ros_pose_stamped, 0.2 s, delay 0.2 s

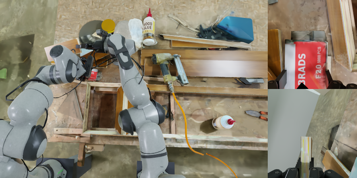R 750 171 143, 6 98 -19, 32 -20 -93, 16. L 598 118 83, -3 -21 -98, -99 14 0, 67. Camera 244 -185 1323, 21 1 -98, 3 -100 0
right_pose: {position: {x: 0.7503, y: 0.1711, z: 0.1426}, orientation: {x: -0.763, y: -0.105, z: -0.127, w: 0.624}}
right_gripper: {position: 0.0156}
left_pose: {position: {x: 0.5982, y: 0.1181, z: 0.0834}, orientation: {x: 0.650, y: -0.752, z: 0.071, w: 0.081}}
left_gripper: {position: 0.0673}

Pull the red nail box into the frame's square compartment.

right_pose: {position: {x: 0.7503, y: 0.1711, z: 0.1425}, orientation: {x: -0.763, y: -0.105, z: -0.127, w: 0.624}}
right_gripper: {position: 0.0000}
left_pose: {position: {x: 0.5997, y: 0.1190, z: 0.0858}, orientation: {x: 0.650, y: -0.752, z: 0.071, w: 0.080}}
left_gripper: {position: 0.0269}
